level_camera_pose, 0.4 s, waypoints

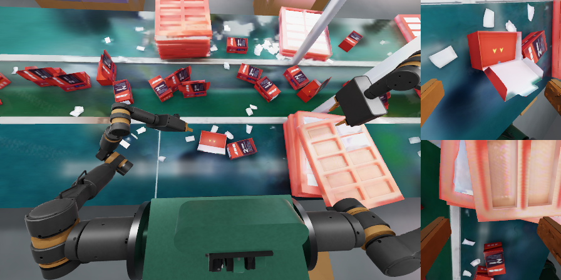R 528 547 283, 8 100 -1, 13 -2 -99, 60. L -90 677 264, 63 77 5, 76 -61 -22, 72. Camera 857, 4 95 31, 100 -5 0
R632637321508600499513498401060 L478669316563577505576439478072

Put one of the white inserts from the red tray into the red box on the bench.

R667652313501600501518501402060
